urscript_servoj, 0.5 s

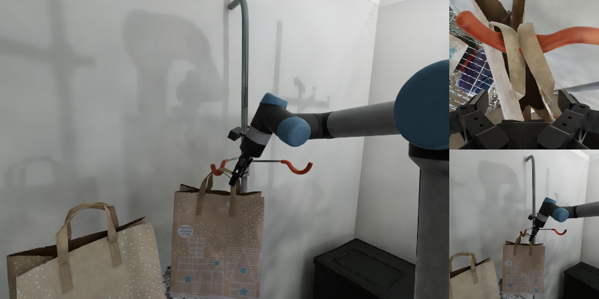R joints -200 -85 94 -119 -74 -46, 632 -15 343, 40 14 -91, 46 -88 6, 85. Camera 44 609 596, 71 -68 -17, -69 -72 1
servoj([-3.4879, -1.4794, 1.6480, -2.0840, -1.2993, -0.7943])
rq_move(0)

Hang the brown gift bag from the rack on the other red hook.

servoj([-3.6225, -1.6158, 1.4453, -1.6322, -1.1626, -1.0353])
